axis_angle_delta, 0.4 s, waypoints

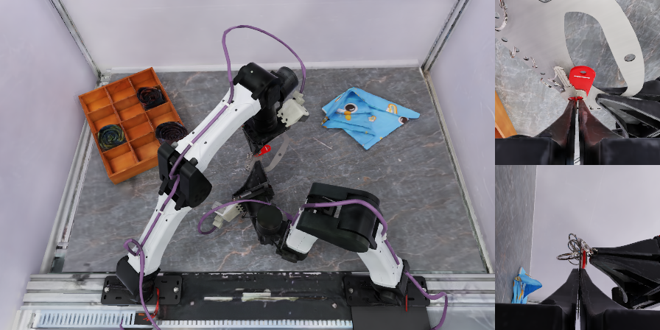R 292 13 125, 94 35 1, -8 17 98, 2. L 331 12 153, 5 -9 -99, -86 -51 0, 2. Camera -164 2 955, 49 4 -87, 1 -100 -4

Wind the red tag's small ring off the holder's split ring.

right position: 0.0 0.1 0.0; rotation: 0.06 -0.26 0.96 0.3; gripper: 0.0
left position: 0.0 0.1 -0.1; rotation: -0.73 -0.69 -0.02 0.6; gripper: 1.7
